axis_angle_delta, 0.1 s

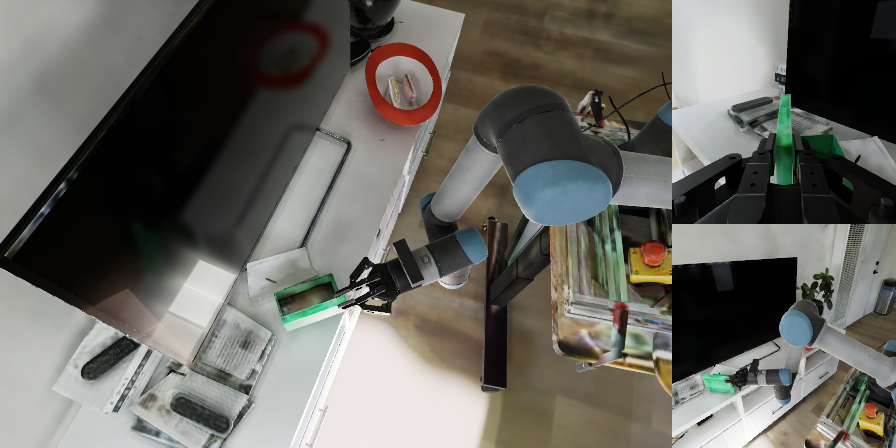R 654 329 336, 90 40 -17, 41 -91 2, 15. Camera 644 595 1215, 4 -45 -89, -100 -6 -2

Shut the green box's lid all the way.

position: 1.4 -3.2 -0.3; rotation: 0.91 0.42 0.00 25.7; gripper: 0.0
